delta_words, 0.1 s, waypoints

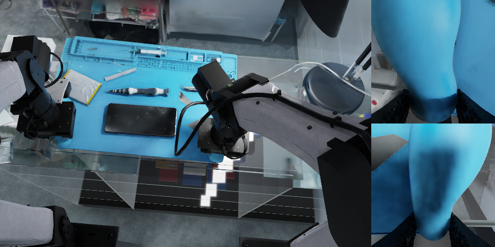R 87 677 214, -5 100 -2, 99 4 -13, 36. L -266 663 244, -4 100 -4, 100 4 3, 49. Camera 702, 2 93 38, 100 -2 0

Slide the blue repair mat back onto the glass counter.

R right 6 up 3 away 4 tipaway 1 tipright 2 close 36 L right 5 down 4 away 8 tipaway 1 cw 1 tipright 1 close 44
